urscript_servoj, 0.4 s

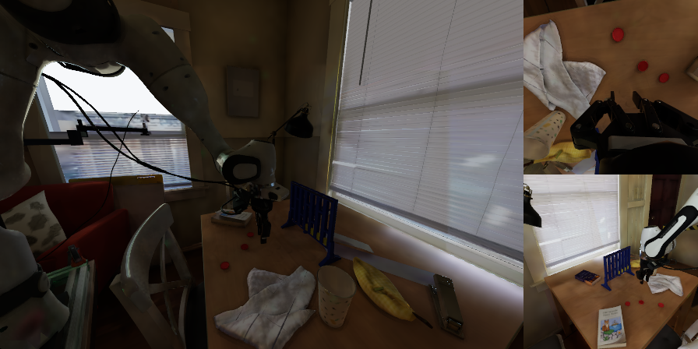R joints -12 23 -5 -123 5 147 13, 547 -160 96, 0 2 -100, 53 85 2, 46. Camera 196 -511 453, 69 69 -24, 71 -71 0
servoj([-0.2124, 0.4048, -0.0787, -2.1477, 0.0840, 2.5661, 0.2197])
rq_move(122)

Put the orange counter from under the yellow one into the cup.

servoj([-0.1127, 0.4143, -0.0763, -2.2315, 0.0503, 2.6583, 0.3564])
rq_move(123)
